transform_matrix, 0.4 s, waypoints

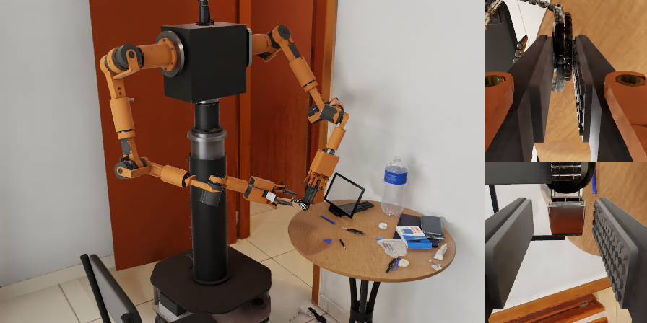R 405 68 115, 28 88 -40, -16 -36 -92, 34. L 449 117 113, -16 -38 -91, 34 85 -41, 11. Base. Camera 1562 -1242 898, -69 64 -34, 68 74 0
right matrix: 0.947 -0.165 0.277 0.405 -0.319 -0.363 0.875 0.068 -0.044 -0.917 -0.396 0.115; gripper: 0.034
left matrix: -0.929 0.335 -0.156 0.449 0.370 0.849 -0.377 0.117 0.007 -0.408 -0.913 0.113; gripper: 0.011
base: 0.000 0.000 0.000

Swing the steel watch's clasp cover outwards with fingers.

right matrix: 0.985 -0.164 0.045 0.413 -0.104 -0.370 0.923 0.061 -0.135 -0.914 -0.382 0.116; gripper: 0.030
left matrix: -0.929 0.334 -0.156 0.449 0.369 0.850 -0.377 0.117 0.006 -0.408 -0.913 0.113; gripper: 0.004
base: 0.000 0.000 0.001
